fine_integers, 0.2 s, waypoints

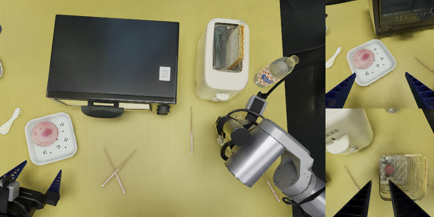R 358 -233 122, 29 -15 -94, -47 -88 0, 36. L 241 321 111, 78 -21 -59, -25 -97 1, 103. Camera 300 3 872, 15 -4 -99, 0 -100 4
35773,-23321,12177,29348,-7265,4961,3617,24064,32067,11059,26709,-3365,13614,10340

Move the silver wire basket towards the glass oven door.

36147,-23571,11143,29327,-7160,4995,3576,24064,32067,11059,26709,-3365,13615,10340
